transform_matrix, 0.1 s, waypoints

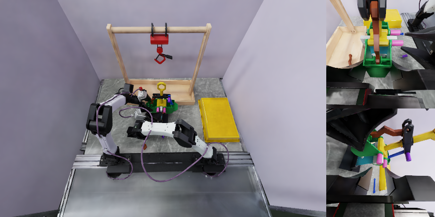R 251 27 184, 94 -29 -16, 1 -46 89, 41. L 342 76 160, -6 -97 -23, -100 6 0, 70. Camera -184 0 968, 53 -1 -85, -1 -100 0
right matrix: 0.327 0.010 0.945 0.251 0.841 -0.459 -0.286 0.027 0.431 0.888 -0.159 0.184; gripper: 0.041
left matrix: -0.016 -0.998 -0.056 0.342 -0.225 0.058 -0.973 0.076 0.974 -0.003 -0.226 0.160; gripper: 0.070

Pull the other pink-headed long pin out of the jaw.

right matrix: 0.311 -0.034 0.950 0.264 0.770 -0.576 -0.273 0.039 0.556 0.817 -0.154 0.193; gripper: 0.042
left matrix: -0.013 -0.998 -0.054 0.344 -0.240 0.055 -0.969 0.077 0.971 0.000 -0.240 0.160; gripper: 0.028
